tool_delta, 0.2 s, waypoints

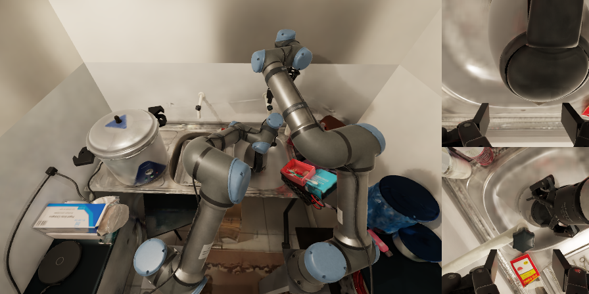R 264 588 841, 1 100 0, -52 0 -86, 58. L 247 840 796, 1 88 47, -100 0 3, 74. Camera 951, -1 76 65, 100 1 0

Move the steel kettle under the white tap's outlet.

R500500500500500500501 L529514474500504500490
